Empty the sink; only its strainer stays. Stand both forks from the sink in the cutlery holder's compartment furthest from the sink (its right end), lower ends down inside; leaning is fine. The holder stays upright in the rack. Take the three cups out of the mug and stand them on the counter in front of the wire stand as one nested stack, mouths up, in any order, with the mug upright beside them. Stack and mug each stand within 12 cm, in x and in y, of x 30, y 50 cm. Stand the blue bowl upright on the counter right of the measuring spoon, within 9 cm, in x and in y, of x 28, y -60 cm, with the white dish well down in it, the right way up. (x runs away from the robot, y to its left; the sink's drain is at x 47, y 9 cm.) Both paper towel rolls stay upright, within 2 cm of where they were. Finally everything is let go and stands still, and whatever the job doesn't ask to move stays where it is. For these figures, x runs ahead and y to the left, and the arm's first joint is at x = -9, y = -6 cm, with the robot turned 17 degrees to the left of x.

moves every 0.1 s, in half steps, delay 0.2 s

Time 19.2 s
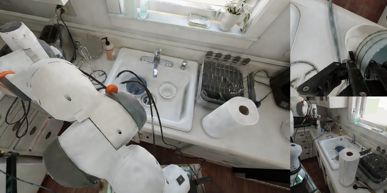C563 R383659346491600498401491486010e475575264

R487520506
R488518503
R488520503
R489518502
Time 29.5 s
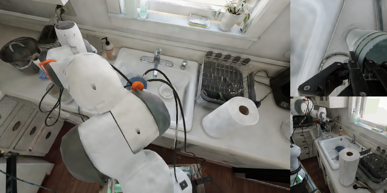C563 R415668361488599498401488488007e486571264

R505522489
R505518489
R505514489
R505510489
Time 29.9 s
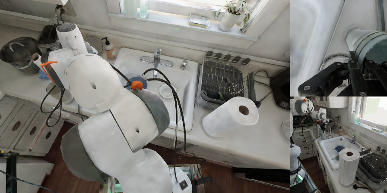C563 R415670361488599498401488488007e486571265

R505506489
R506504491
R505504489
R505504489498500501525
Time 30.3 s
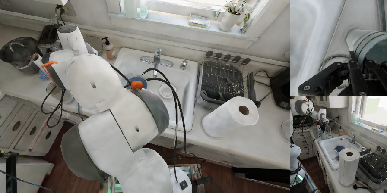C563 R415671361487599498402487488007e486571265

R505504489498500501525
R503504491497500499525
R502498496500500500516
R500492500500500500507
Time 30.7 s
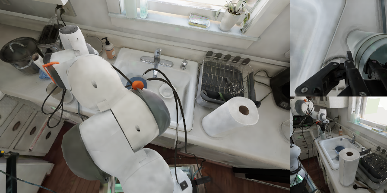C563 R416672360487599497402487488020e486571265

R498492501
R500494500
R500496500
hold
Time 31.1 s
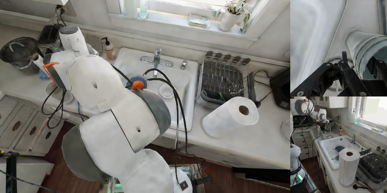C563 R416672359487599497402487487032e487571265

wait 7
R503480501
R506458501
R514418503
R519384507502504499500
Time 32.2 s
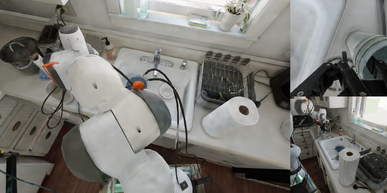C563 R416671359487599497402487487032e487570264

R543394507503518498500
R565418505505532497500
R564454503502532496500
R578488498502540496500
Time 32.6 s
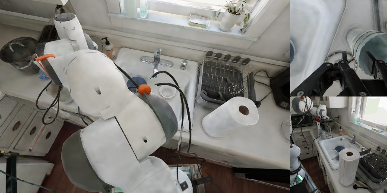C563 R419658360487599498401487490032e489568260

R585512494504546495500
R568516493504538495500
R570524497508540497500
R574532499511542498500
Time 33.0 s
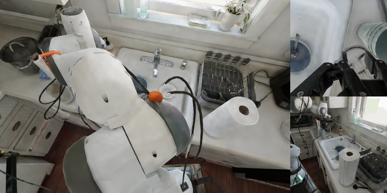C563 R430654360488599500401488508032e493564256

R566530502511538498500
R573538502511540495500
R576544502511542495500
R569542502512538497500
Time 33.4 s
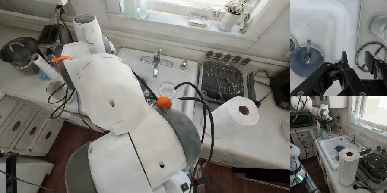C563 R440659359489599503404489525032e496562252

R572548503512540497500
R574552503512540497500
R570552504511538498500
R571558506512538499500
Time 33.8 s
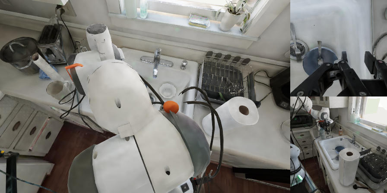C563 R449666360491599507410489542032e498561250

R571560506512540499500
R572564507512540499500
R569566510509538499500
R567570513510538501500
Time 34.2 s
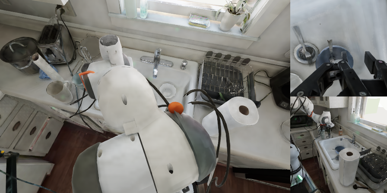C563 R460675360492599510419487558032e499561250

R565574519510536501500
R548558518509528499500
R546562522507526500500
R545566528506528501500
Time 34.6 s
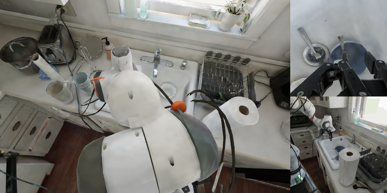C563 R470685360493599514431485571032e500562252

R552574531507530503500
R540562528506524501500
R542568530507524503500
R540570531505526504500
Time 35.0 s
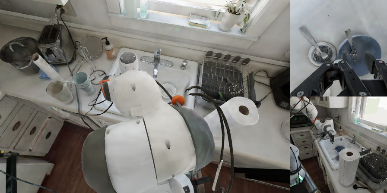C563 R477694361494599515440484578032e500564256

R544576533505528504500
R537564531504524502500
R534562533504520502500
R526556536504518502500
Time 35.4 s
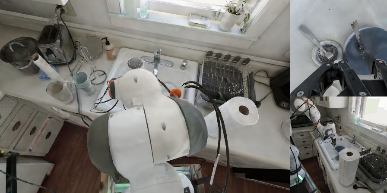C563 R484703363494599516449483584032e500567263

R521550539505516504500
R517546539507514503500
R511538538506510501500
R504534536506508501500
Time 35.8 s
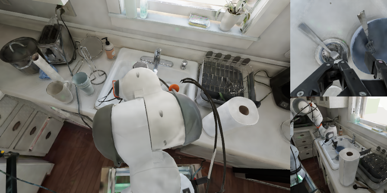C563 R489711364494599516456483588032e500570268

R500528533506506501500
R498526533506504501500
R499524532506504501500
R499524532506504501500
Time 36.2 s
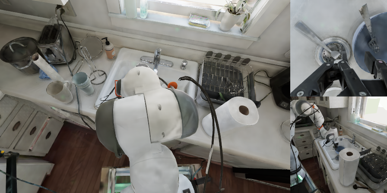C563 R491715365494599516460483590032e500572272

R499526532506504501500
R498520530
R497516528
R496510527
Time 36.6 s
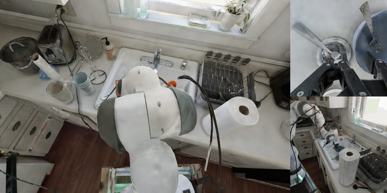C563 R491718366494598516461483591032e500574273

R496506527
R496506527
R496506522
R497506514
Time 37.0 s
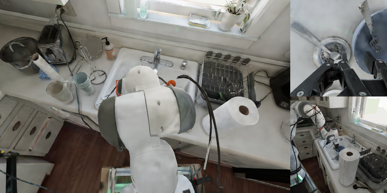C563 R491719367494598517462482591032e500575275

R500506507
hold
hold
R499496498
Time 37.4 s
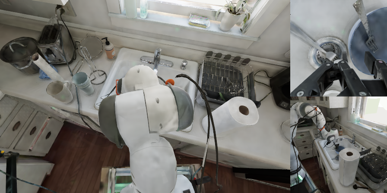C563 R491720370494598519462480590032e499576276

R499496498
R499496498
R501496497
R501496497
R501496497
R501496497
R501496497
R496520498502506503500
R492542498503514508500
R491568504503512505500
R494588506502508503500
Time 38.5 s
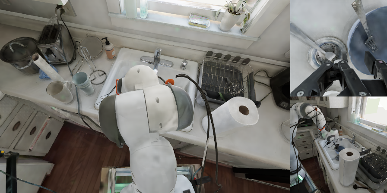C563 R491720370493598519464480591032e499577277

R497588509
R497580517
R497562521
R497548521
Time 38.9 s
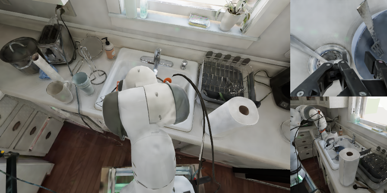C563 R489729369492598520468478592032e499581282

R498536518
R497530517
R499522513
R498518511
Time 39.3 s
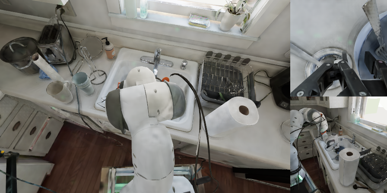C563 R489735371492598520469478592032e499586286

R499514510
R500512507
R500512507500498500468
R500512507500498500468
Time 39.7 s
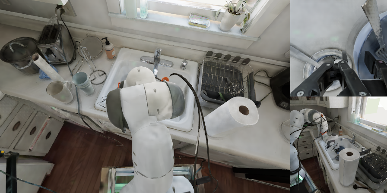C563 R489737372492598520469478592032e499587287

R499510506500498500471
R501508504500500500480
R499504503500500500490
hold
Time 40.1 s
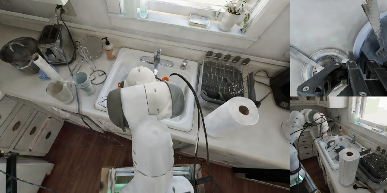C563 R489738372492598520468478592008e499588288

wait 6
R499486498
R499472498
R499444496
R499418491
R495378470500496500496
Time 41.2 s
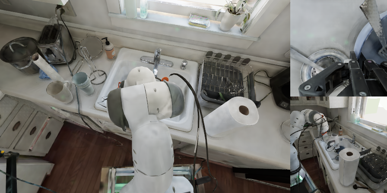C563 R489738373492597521468478592005e499588288

R492350445500494500496
R492330419500492500496
R496366418497492499496
R499364407497492499496
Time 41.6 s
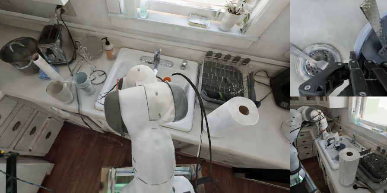C563 R488725375491597524467474591005e500581282

R504364404497492499496
R507352399498492497496
R507382413498494497496
R512376410497496499496
